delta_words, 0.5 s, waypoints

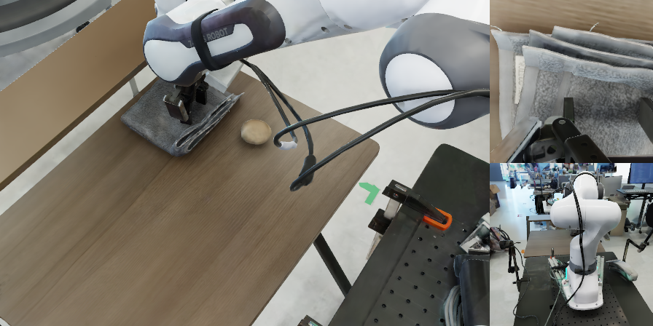R -94 824 713, 0 100 -1, -43 -1 -90, 55. Camera 849, 0 81 58, 100 0 0

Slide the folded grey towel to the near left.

R left 72 up 5 near 133 tipaway 0
